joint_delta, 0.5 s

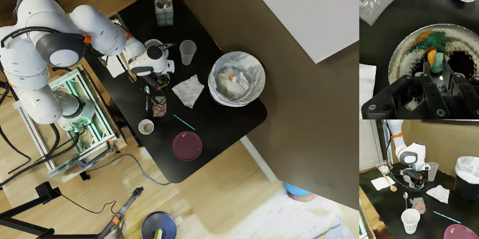R joints 3 33 -7 -133 15 166 -34, 500 -48 37, 0 1 -100, -29 96 1, 24. Camera 383 -440 1104, 8 10 -99, 86 -52 2

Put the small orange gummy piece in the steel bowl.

R504490497492498495502499
